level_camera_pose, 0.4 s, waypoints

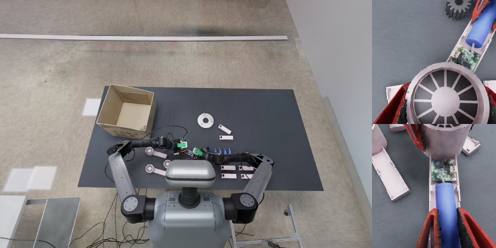R 83 1169 248, -64 71 29, 42 0 91, 19. L -8 1159 290, 56 83 6, 9 1 -100, 58. Camera 1246, 1 92 39, 100 -2 0
R521792312436571529542500591019 L498790323556583506509501400058

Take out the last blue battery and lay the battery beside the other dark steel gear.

R523783311435570529542500591000 L498790323556582506509501400017
